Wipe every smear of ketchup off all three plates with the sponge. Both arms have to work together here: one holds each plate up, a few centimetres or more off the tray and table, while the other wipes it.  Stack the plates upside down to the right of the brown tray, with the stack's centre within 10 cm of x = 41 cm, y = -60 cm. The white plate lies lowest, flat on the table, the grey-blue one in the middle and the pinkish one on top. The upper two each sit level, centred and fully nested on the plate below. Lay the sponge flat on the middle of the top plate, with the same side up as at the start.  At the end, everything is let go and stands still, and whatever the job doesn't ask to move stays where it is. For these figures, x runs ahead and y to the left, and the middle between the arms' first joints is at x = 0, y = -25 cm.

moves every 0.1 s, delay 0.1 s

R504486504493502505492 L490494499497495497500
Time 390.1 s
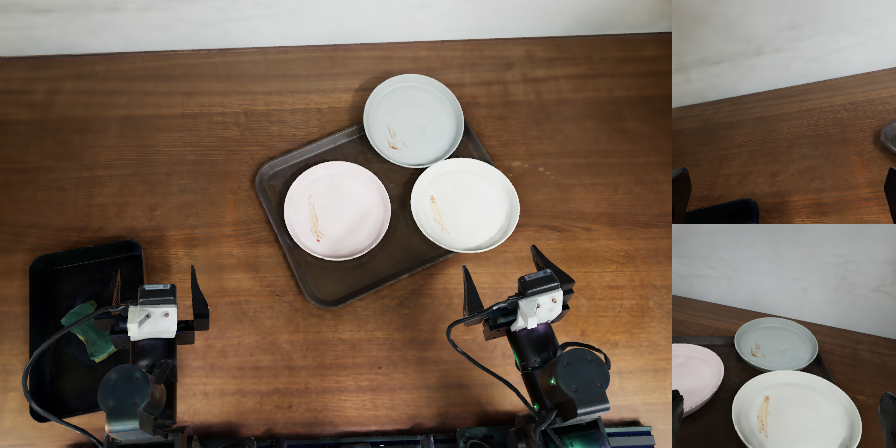C569 R552679305474506596596489527094 L437681304486508599597522512094

R508471508487505510492 L481488498494490493500
R512464514481508516487 L473485496492485490494
R513464518479510519490 L470478496494483488494
R514483520474512521487 L468488494491481487494
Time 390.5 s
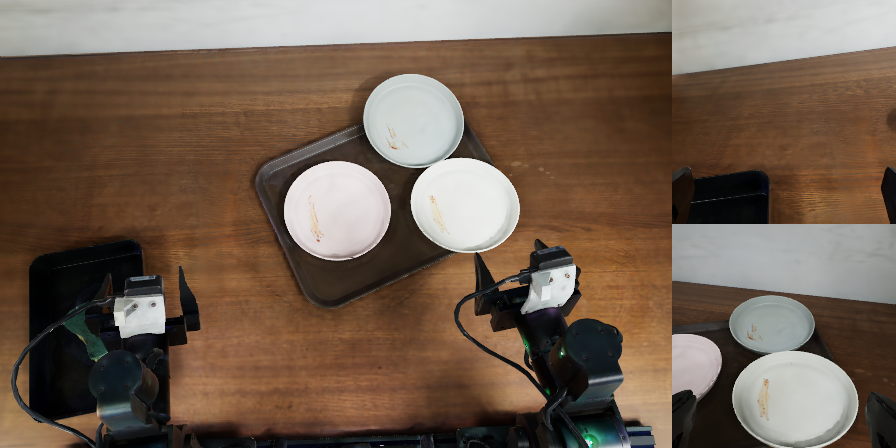C569 R556676308480529594598504520077 L430683303476524594597516521089

R513494522472513521491 L467497493489481486500
R513501522472514522488 L469503491488480485495
R513505522473515521492 L470506490488480485500
R513509521473517521488 L472508487487480485495
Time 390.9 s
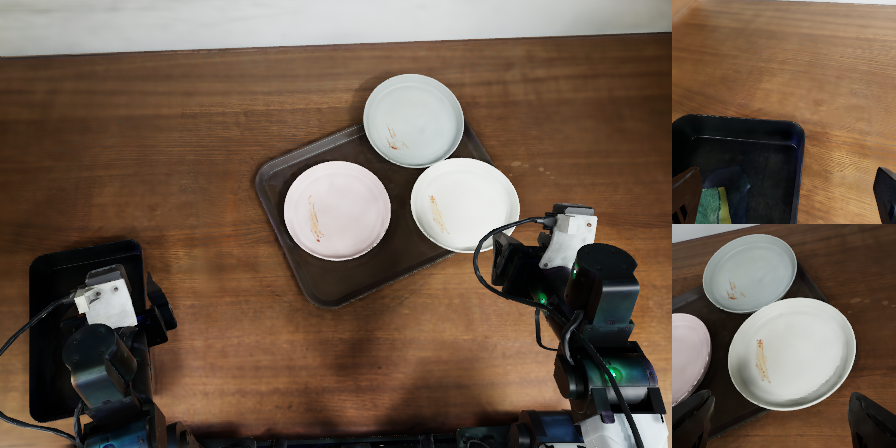C569 R561681314485561578596526497062 L420690299463549579592506539082

R513512520473519520492 L473509485487479486500
R514515518472520519489 L475509484488479486495
R516515517473522518492 L477509483488478487500
R516517517473523517489 L479509483489480488500
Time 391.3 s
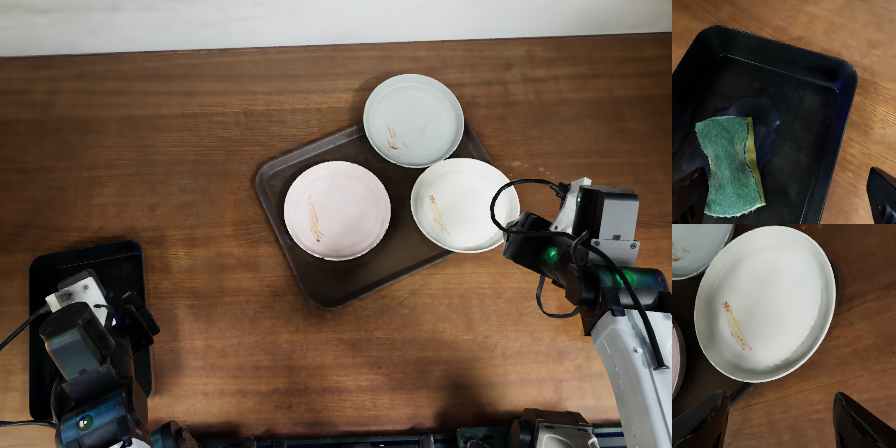C569 R566692317485586549586536464047 L413700291459572556582501558076

R515519515473523517492 L480508485491481490500
R512521515478521514492 L483509488493484493500
R509522515483518512495 L486510491495487495500
R502524514490513508500 L488512495498490497500
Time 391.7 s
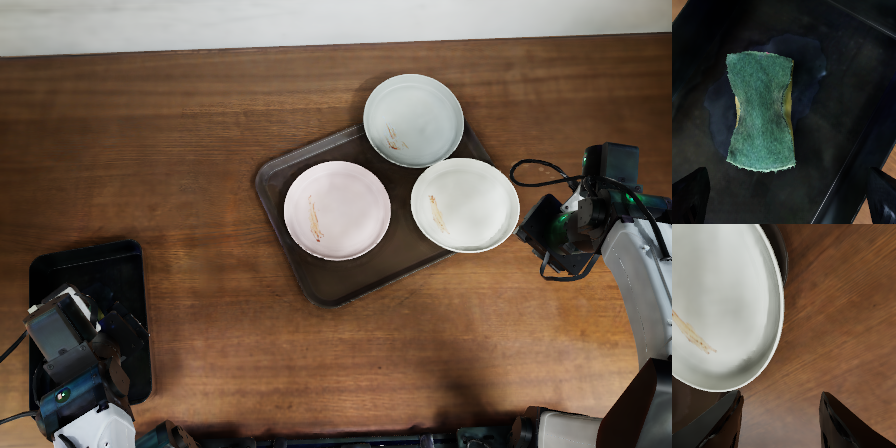C569 R570703319480595523570530436036 L409709285462585537571501571076

R499526515494509505500 L490515498499493499500
R498514513499506503500 L494512498499496500500
R498505508500504502500 L498509496498497500500
R499498506502502501500 L497501498
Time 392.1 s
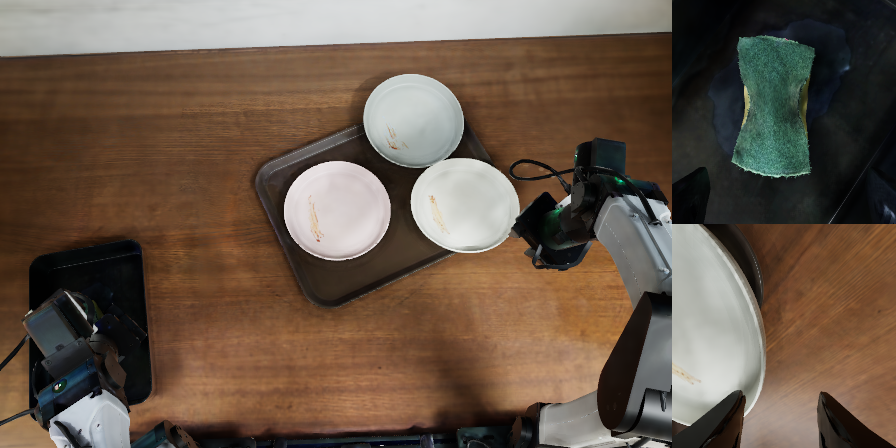C569 R571710321478596518564528429036 L408713284462586534568500574076

R499498506 L496500499
R499498505 L497500499
R499498505 L497500499
R499498504 L498500499
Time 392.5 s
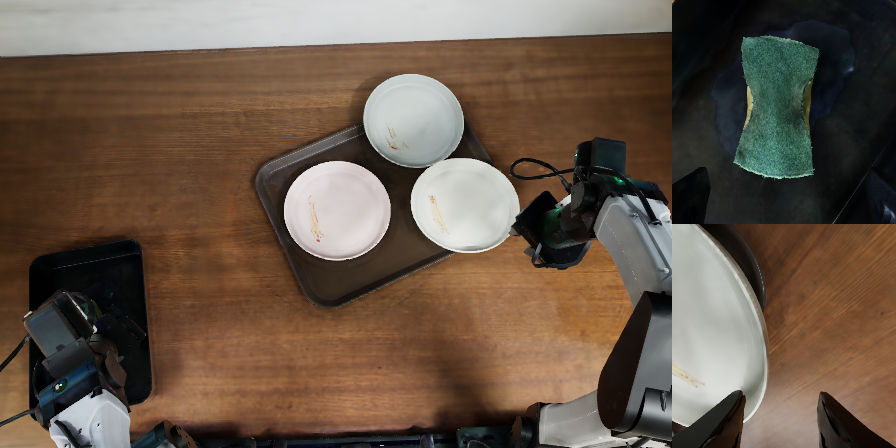C569 R571710322478596520563529428036 L407713284461585534567501575076

R500498503
R500498502
R500499502
R500499502
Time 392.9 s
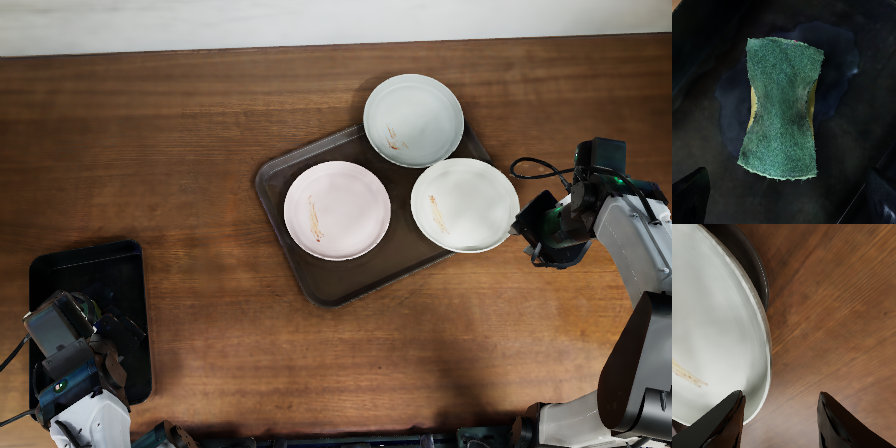C569 R571709322478595520563530428036 L407713284460585534566501575076

R500499502
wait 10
R496504502501500500500 L495509501500504500494
R491509505503500500500 L490517503500507500494
R490516503 L495526501499508498500
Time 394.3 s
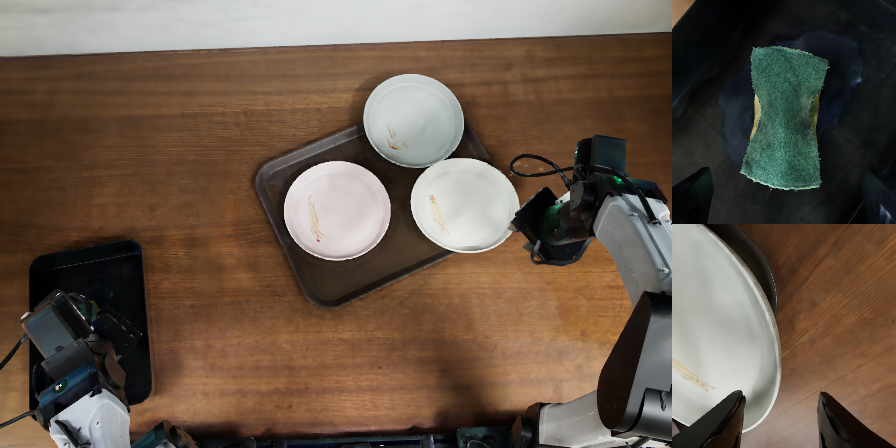C569 R570709326478594525564533431035 L403714285458584535565501576070

R491524495497501501500 L503528501498508497500
R494529489494501501500 L506524501499507498500
R495528489494501501500 L505520501499505498500
R496522489495501501500 L505513500500504498500
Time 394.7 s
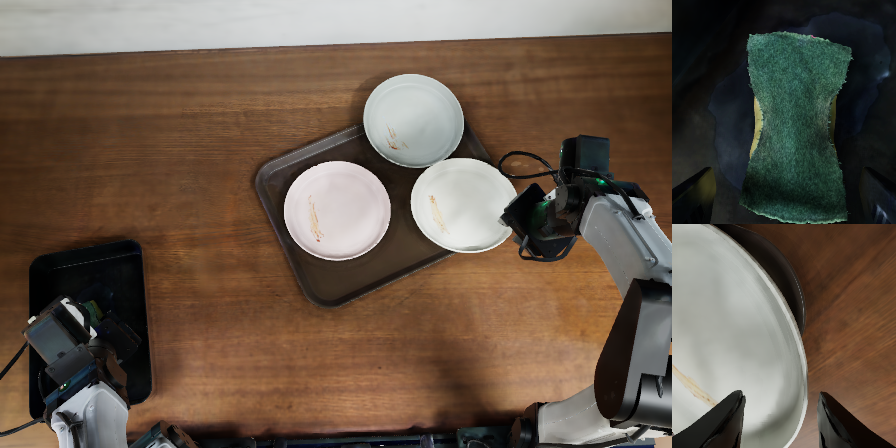C569 R568714328478594526563534431035 L403723285460584535568502573070

R497517489496501501500 L504509500500503498500
R498512488496500500500 L503504501500503499500
R498510488496500500500 L503502502500503499500
R498510488496500500500 L503501502
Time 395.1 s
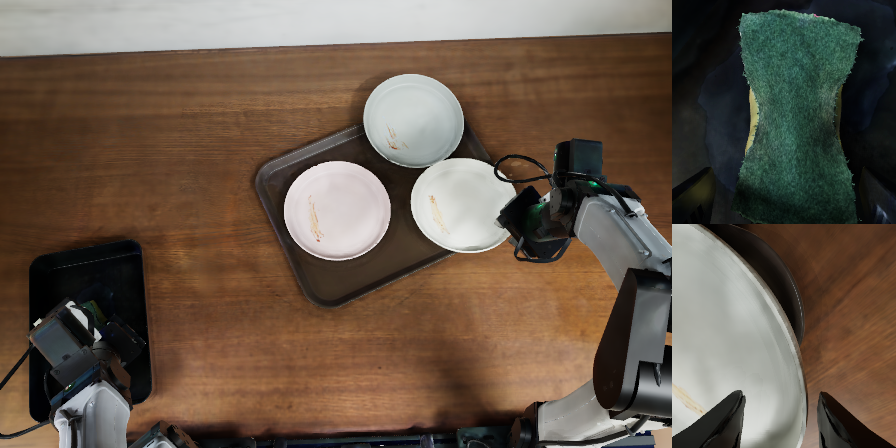C569 R567716329478594526563534430035 L404725284461585535568502573070

R499510488496500500500 L503500502
R499510488496500500500 L503500502
R499507490497500500500 L503500502
R500504494 L502500502
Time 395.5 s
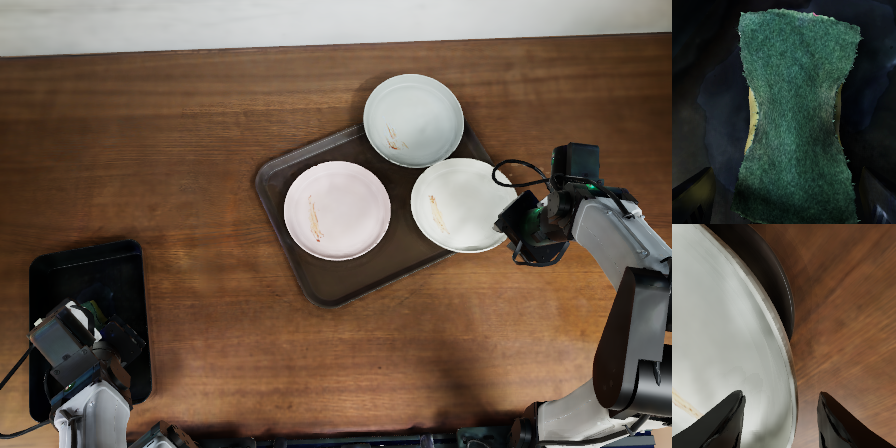C569 R567718326477595524563533430035 L404725284461585535569502573070

R500502497 L502500502
hold
hold
hold
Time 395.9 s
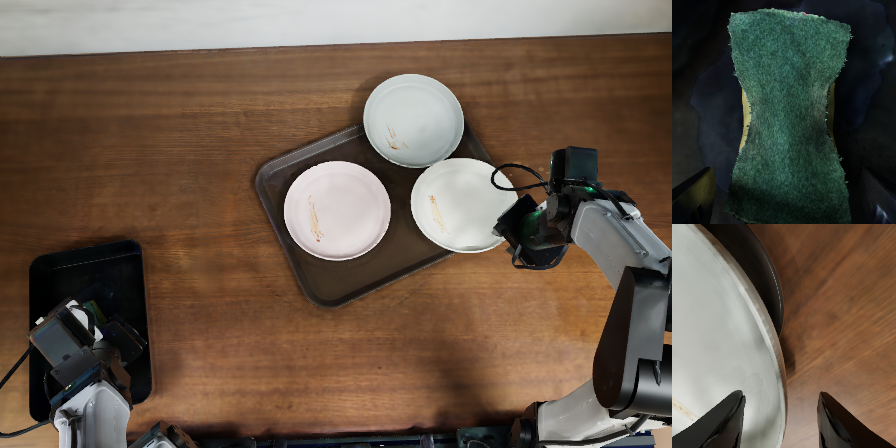C569 R567719325477595523563532429035 L404725285462585536570501571070

hold
R499502501500500500489 L500500500500500500480
R499505502500500500489 L500500500500500500480
R499506501500500500481 L500500500500500500468
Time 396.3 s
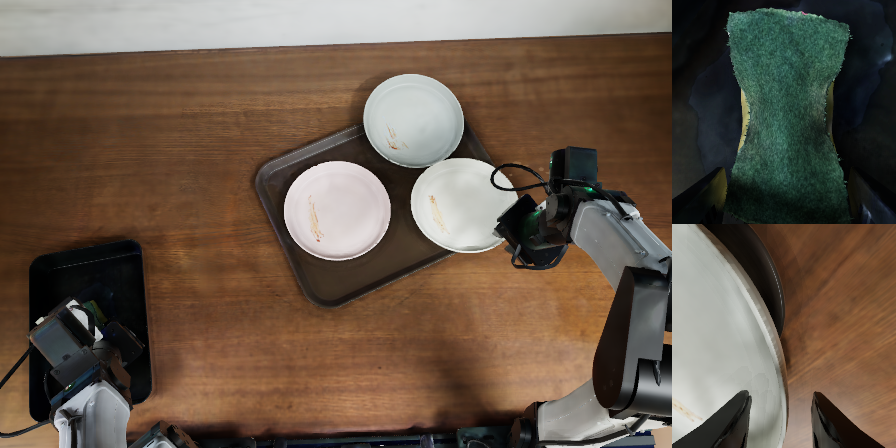C569 R566719326477594524563533430025 L404725285462585536570501571051

R499506499499500500486 L499500500500500500477
R499504499499500500482 L499500500500500500485
R500502500499500500488 L500500500500500500485
L500500500500500500485
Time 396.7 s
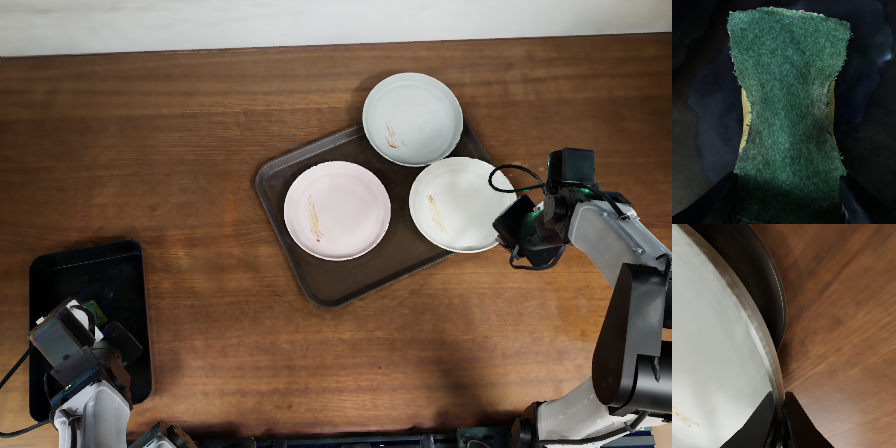C569 R566720326477595523563532430004 L404725285462585536570501571044

hold
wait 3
R503492499501501500497 L495474506503499503490
R506482497503501500497 L490448511506500505490
R508461501505501499497 L491431514508500506490
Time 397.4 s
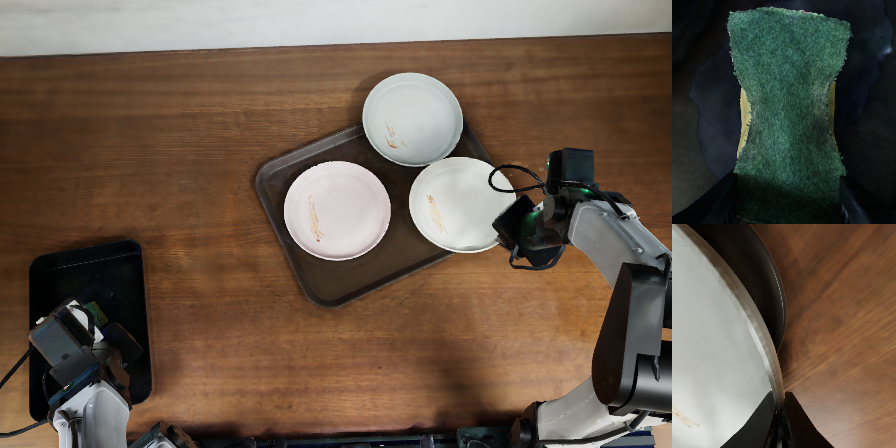C569 R566720325477595522563532429004 L406722283464587534570501571044

R508441508509500499497 L492423518510502508490
R501432521513496499497 L506430519508506506490
R493432528514491499497 L519437521507510504490
R474453531510481500497 L536446527507516503490
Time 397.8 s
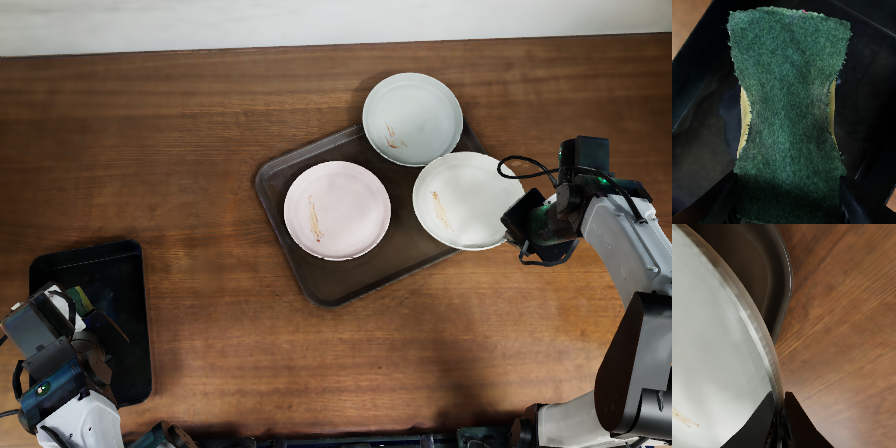C569 R566706325477595522564532430004 L409703287465585539576501565044

R457471535507473502497 L546453531508519503490
R445487534504467503497 L556472530505522501490
R442497528501464504497 L560487527500523500490
R442490531504463505497 L562487528500523501490
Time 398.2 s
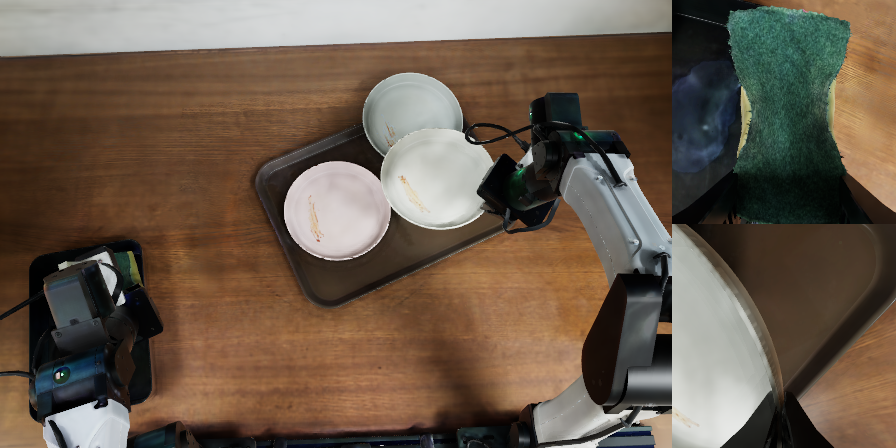C569 R551703334471595513582532452004 L430696295481585550593499537044

R442482539507462506497 L562480532503523501490
R460480530509473506497 L561472536506523501490
R478484518508484505497 L562469539507524501490
R493486506505493504497 L564470539507525501490
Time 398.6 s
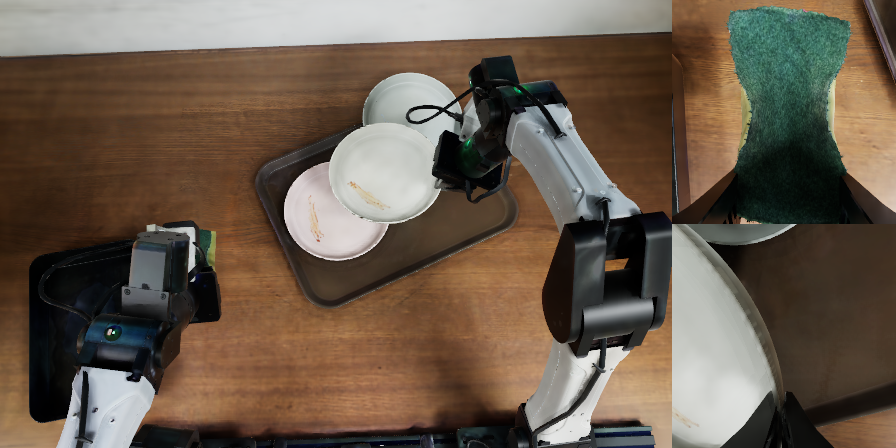C569 R537701342465593505591536480004 L453693304499586551600499504044

R497487506504497504497 L566470538507526500490
R497489506504498504497 L568471538507528500490
R497489506503498503497 L571471538506530500490
R498490505503499503497 L571472537506530499490
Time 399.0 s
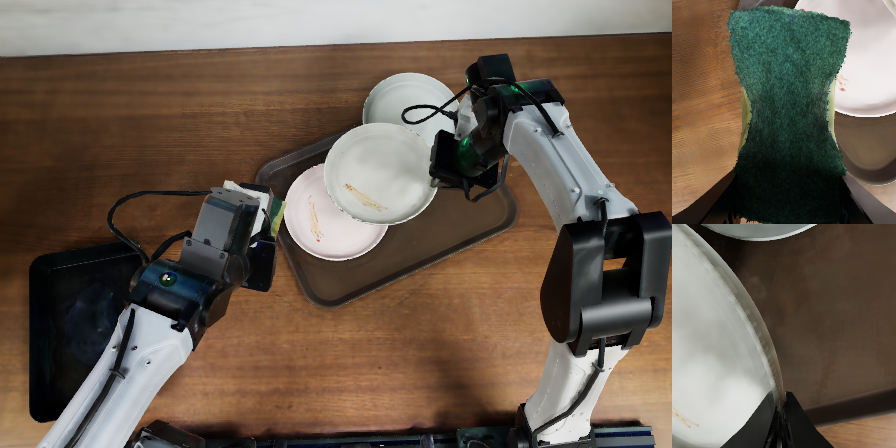C569 R536700343463593506591537483004 L475687316514584552597500474044

R499493504 L571473537506530498490
R501497501 L567477539505525498490
R501497501 L564480541505521498490
R501498501 L558488543503515499490
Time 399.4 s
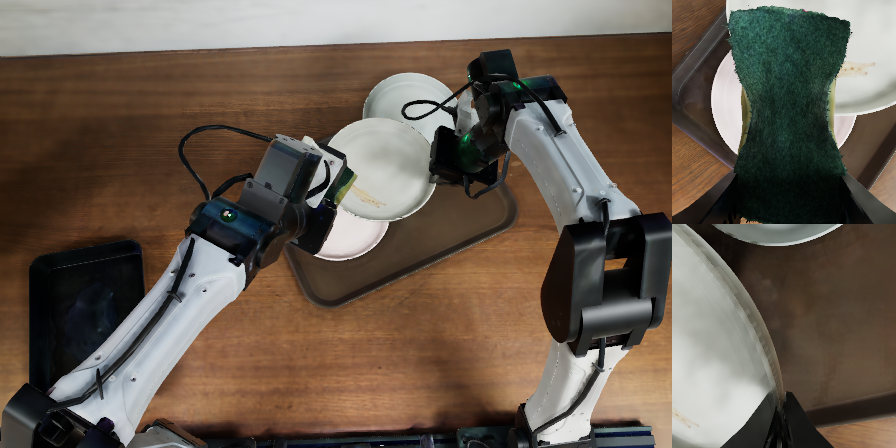C569 R536699344461592506591539484004 L496683328528583548586500449044

R501498501 L553495544502510499490
R501498501 L535492529503505499490
R500498501 L519487513503503498490
R500498500 L509482504504501497490
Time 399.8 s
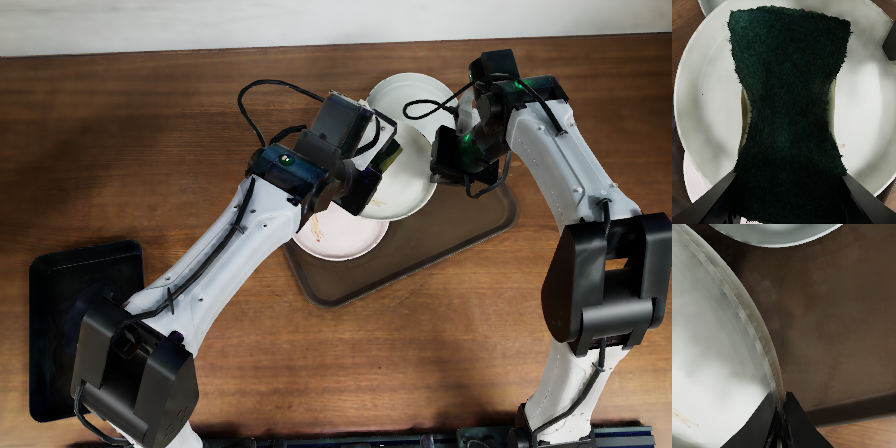C569 R536699344461592507590539484004 L508685338531584545582500443044

R500498500 L508481505504501497490
R500498499 L507484504504501498490
R500498499 L507483504504501497490
L507484504504501498490
L507484504504501498490
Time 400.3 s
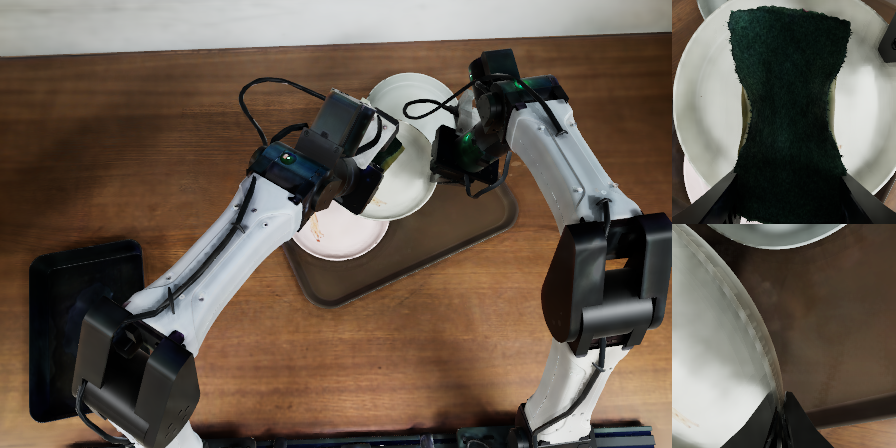C569 R536699344461592507590539484004 L508684338531583546582500443044

L506487502503501498490
L503492501
L501495500
L500496500
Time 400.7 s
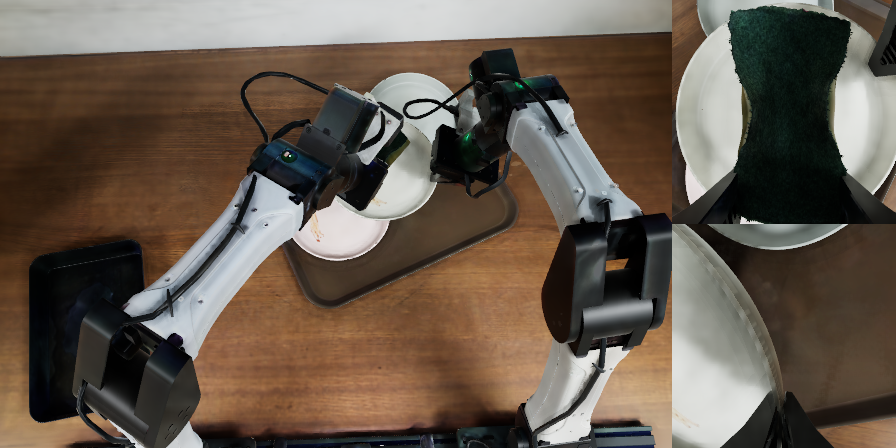C569 R536698344461592507590540484004 L510681339533582547582501442044

L500497499
hold
L500498499
hold
hold
L500498500
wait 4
L505529495496491504490
L510559491491482507490
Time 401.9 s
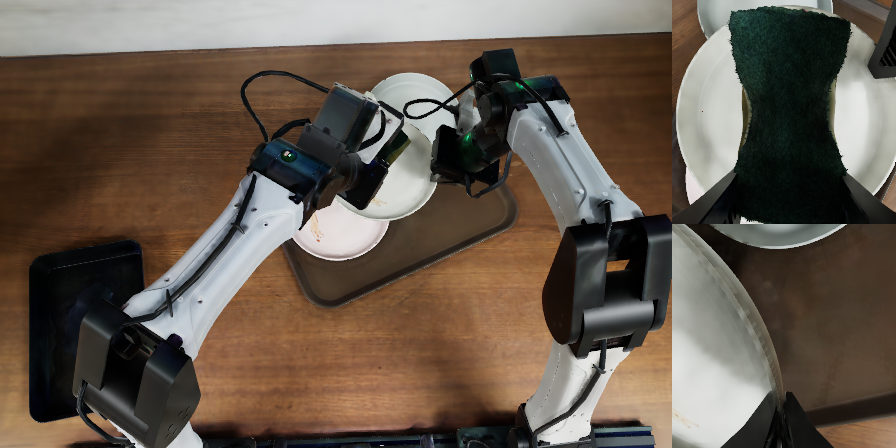C569 R536698344461592507590539484004 L510681339533582547582500442044

L509571490491479508490
L498581491490479509490
L488573494492481508490
L486561495495483507490
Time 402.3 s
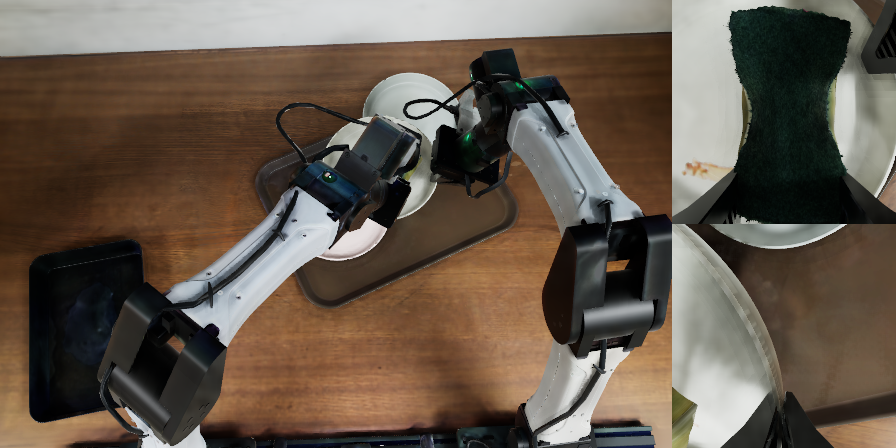C569 R536698344461592507590539484004 L516695336525584547589500454043

L484540497498491505490
L481525497499499505490
L475519500498510505490
L470517501498520505490
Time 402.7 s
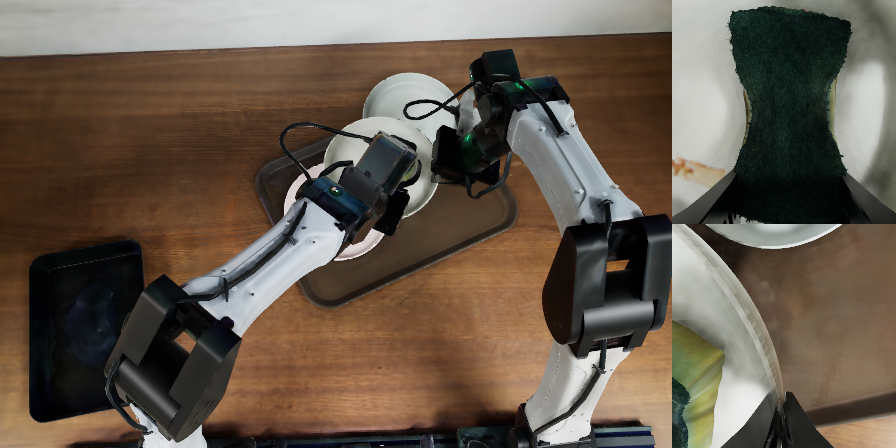C569 R536699344462592507591539484004 L516699336525584549589500455043

R498499501 L471517511498526504490
L477518517498530503490
R499499501 L488517513497527502490
L496518511496523501490
